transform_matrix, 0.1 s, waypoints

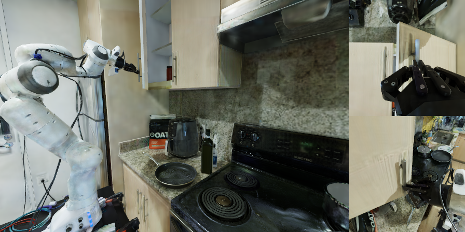R 419 282 706, 93 3 -37, -4 100 -1, 12. Camera -36 -738 541, 61 78 -15, 79 -62 -1
matrix: -0.368 -0.040 0.929 0.419 -0.023 0.999 0.034 0.282 -0.929 -0.009 -0.369 0.706; gripper: 0.012

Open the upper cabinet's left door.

matrix: -0.341 -0.065 0.938 0.367 -0.024 0.998 0.060 0.331 -0.940 -0.003 -0.342 0.708; gripper: 0.000
